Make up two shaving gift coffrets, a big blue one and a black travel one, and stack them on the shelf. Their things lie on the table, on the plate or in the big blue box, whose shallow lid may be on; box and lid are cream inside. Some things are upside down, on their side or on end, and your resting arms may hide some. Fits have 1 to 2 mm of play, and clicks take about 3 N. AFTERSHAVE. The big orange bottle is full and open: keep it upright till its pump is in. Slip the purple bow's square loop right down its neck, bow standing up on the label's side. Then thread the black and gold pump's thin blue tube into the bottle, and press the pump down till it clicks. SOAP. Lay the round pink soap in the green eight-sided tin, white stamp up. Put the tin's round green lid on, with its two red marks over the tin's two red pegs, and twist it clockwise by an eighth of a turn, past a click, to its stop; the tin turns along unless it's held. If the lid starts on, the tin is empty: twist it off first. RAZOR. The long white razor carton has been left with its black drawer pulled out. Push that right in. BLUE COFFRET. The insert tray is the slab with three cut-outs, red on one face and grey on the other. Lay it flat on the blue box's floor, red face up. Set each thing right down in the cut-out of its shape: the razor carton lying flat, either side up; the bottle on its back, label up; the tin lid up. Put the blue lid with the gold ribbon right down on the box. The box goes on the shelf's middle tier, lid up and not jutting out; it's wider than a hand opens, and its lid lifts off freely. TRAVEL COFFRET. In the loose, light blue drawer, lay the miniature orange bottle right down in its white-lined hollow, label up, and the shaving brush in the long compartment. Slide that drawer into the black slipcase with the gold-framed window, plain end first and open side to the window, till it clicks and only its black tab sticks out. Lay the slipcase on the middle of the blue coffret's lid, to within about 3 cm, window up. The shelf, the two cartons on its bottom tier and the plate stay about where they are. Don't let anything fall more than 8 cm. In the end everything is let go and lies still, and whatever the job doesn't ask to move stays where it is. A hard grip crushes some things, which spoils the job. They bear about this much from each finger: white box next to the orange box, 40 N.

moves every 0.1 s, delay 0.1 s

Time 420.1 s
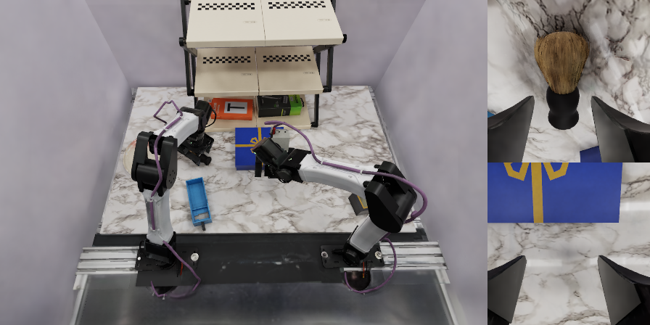C560 R527718370495577564600504503079 L459733391479597512549500587063

R517506484496501496500
R517506484496501496500
R514504486497501496500
R508501492498501498500
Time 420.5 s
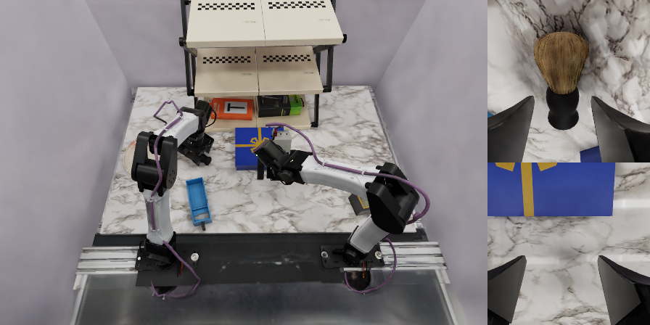C560 R530719368497578562600501503079 L459733391479597513550500587063

R503501496
R502501499
hold
hold
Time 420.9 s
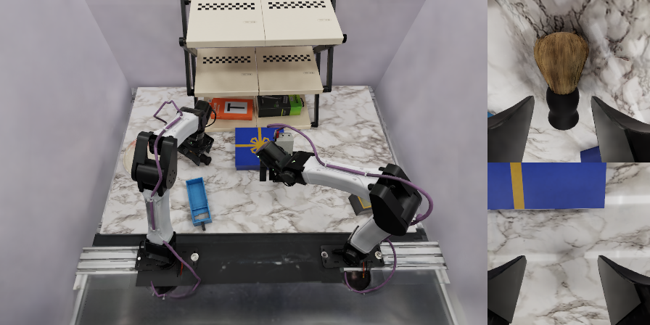C560 R532719366499579561600500502079 L459733391479597513550500587063

hold
hold
L500499500500500500460
L500499500500500500460
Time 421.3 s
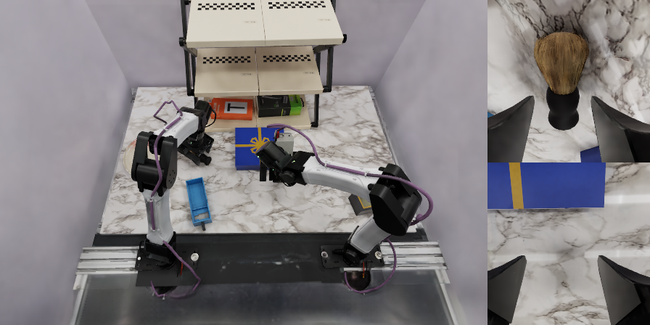C560 R532719366499579561600500502079 L459733391479597513550500587057

L500499500500500500467
L500500500500500500485
L500500500500500500485
L500499500500500500485
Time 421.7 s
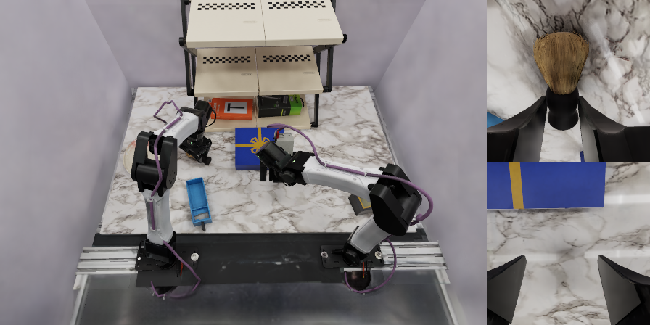C560 R532719366499579561600500502079 L459733391479597513550500587033

L499496496498501500490
L499494492496502500490
L500480486495508500490
L501467480494514500490
L502451470496521499490
L505435466500526496490
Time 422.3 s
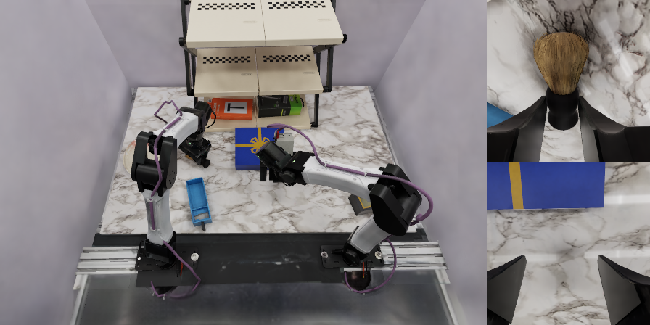C560 R532719366499579561600500502079 L458731387478597508556506583033

L507432453504531495490
L507440437503535495490
L509465420500540496490
L510483417499544496490
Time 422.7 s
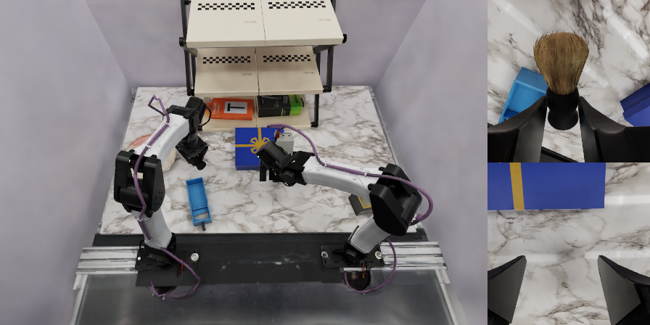C560 R532719367499579561600500502079 L458713374485597517576500566033

L509504427499539497490
L508515441500534497490
L508519467501523497490
L507519486501514497490
